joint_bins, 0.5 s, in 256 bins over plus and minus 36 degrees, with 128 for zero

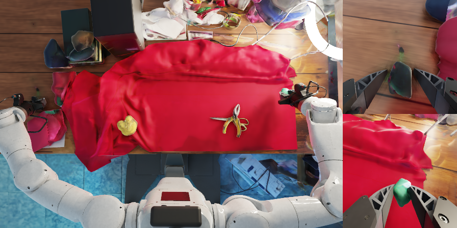R joints 8 -7 -36 -74 72 31 27, 436 -521 69, 43 12 -89, 26 -96 0, 30. L joints 33 -21 1 -29 -79 29 -36, 396 705 15, 42 9 -90, 19 -98 0, 74. Camera 302 5 1123, 3 1 -100, 1 -100 -1

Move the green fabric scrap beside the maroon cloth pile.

128 128 128 128 128 128 128 0 129 129 128 126 126 126 129 196
